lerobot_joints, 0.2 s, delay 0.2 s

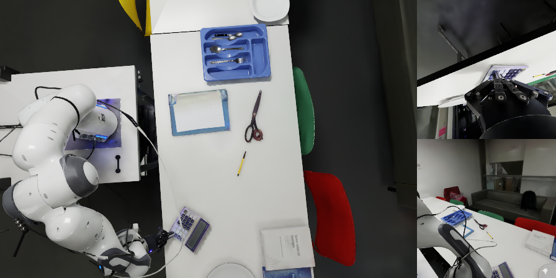R joints -67 43 -4 -106 73 135 -110, 316 -573 33, 66 3 -75, 24 94 25, 0. Camera 511 -181 1136, 1 6 -100, 100 -5 1
{"j1.pos": -67.2, "j2.pos": 43.2, "j3.pos": -3.6, "j4.pos": -105.5, "j5.pos": 72.6, "j6.pos": 135.2, "j7.pos": -110.1, "grip.pos": 0}

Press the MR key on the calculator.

{"j1.pos": -65.5, "j2.pos": 44.0, "j3.pos": -4.3, "j4.pos": -100.5, "j5.pos": 69.0, "j6.pos": 133.3, "j7.pos": -103.4, "grip.pos": 0}
